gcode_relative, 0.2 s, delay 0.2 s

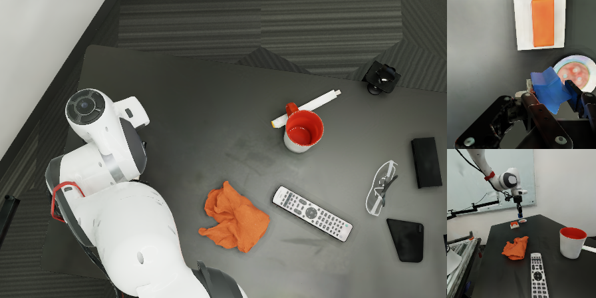R 505 244 99, 0 0 -100, 15 99 0, 42. Camera 257 -17 1308, 22 2 -98, 9 -100 0

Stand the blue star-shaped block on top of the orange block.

G91 G1 X-3.6 Y1.7 Z-10.3 A0.0 B0.0 C0.0 S2.3
